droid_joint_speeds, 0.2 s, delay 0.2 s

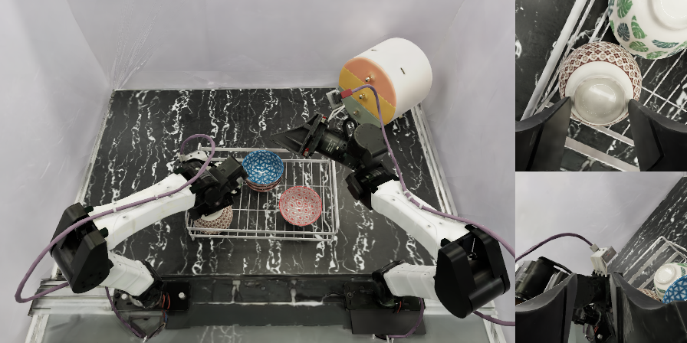R joints 26 71 45 36 -34 56, 287 -27 333, 48 87 14, 62 -22 -76, 36. L joints -48 80 61 -61 -31 -72, 215 153 119, 48 23 -85, 45 -90 1, 58. Camera -194 8 960, 52 2 -85, 0 -100 -2

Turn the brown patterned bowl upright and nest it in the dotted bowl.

[0.00, 0.00, 0.00, 0.00, 0.00, 0.00, 0.58, 0.02, 0.00, 0.02, -0.02, -0.01, -0.01, 0.50]
